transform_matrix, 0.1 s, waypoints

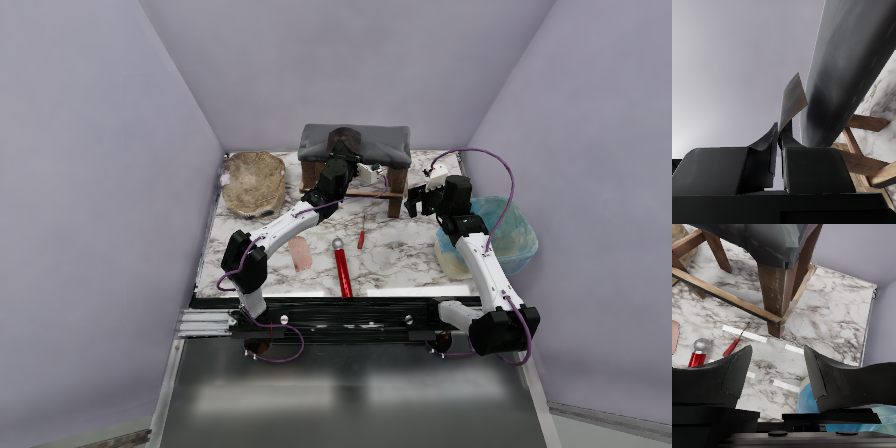R 352 -243 241, 82 28 -51, 35 -94 5, 83. L 475 10 364, 95 -32 0, -3 -9 -100, 4. Camera -127 29 978, 46 0 -89, 0 -100 -1
right matrix: 0.461 0.346 0.817 0.352 0.213 -0.937 0.277 -0.243 0.862 0.047 -0.506 0.241; gripper: 0.083
left matrix: -0.321 -0.026 0.947 0.475 -0.943 -0.086 -0.323 0.010 0.090 -0.996 0.003 0.364; gripper: 0.004

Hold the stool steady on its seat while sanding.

right matrix: 0.458 0.346 0.819 0.351 0.221 -0.936 0.273 -0.242 0.861 0.056 -0.505 0.240; gripper: 0.084
left matrix: -0.329 -0.037 0.943 0.516 -0.942 -0.048 -0.331 -0.004 0.058 -0.998 -0.019 0.347; gripper: 0.000
